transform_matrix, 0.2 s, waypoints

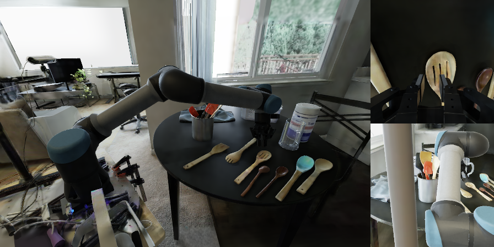R 736 -353 56, -34 -29 -89, -16 -92 36, 22. Camera 7 -570 509, 60 67 -45, 73 -68 -3
matrix: 0.926 -0.160 -0.343 0.736 -0.266 -0.920 -0.289 -0.353 -0.269 0.358 -0.894 0.056; gripper: 0.022

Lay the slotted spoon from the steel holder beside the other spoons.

matrix: 0.926 -0.161 -0.341 0.736 -0.253 -0.936 -0.245 -0.344 -0.280 0.313 -0.908 0.056
